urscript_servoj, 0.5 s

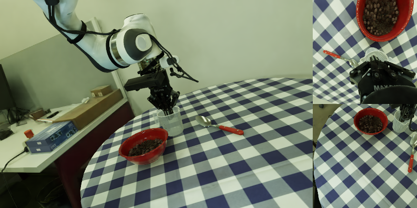R joints 7 48 -2 -92 0 139 2, 687 68 69, -1 -1 -100, -6 100 -1, 6. Camera 149 -384 348, 70 65 -30, 56 -76 -32
servoj([0.1255, 0.8322, -0.0307, -1.6008, 0.0056, 2.4284, 0.0435])
rq_move(238)

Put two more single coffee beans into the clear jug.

servoj([0.1222, 0.8540, -0.0228, -1.5856, 0.0026, 2.4479, 0.0223])
rq_move(202)
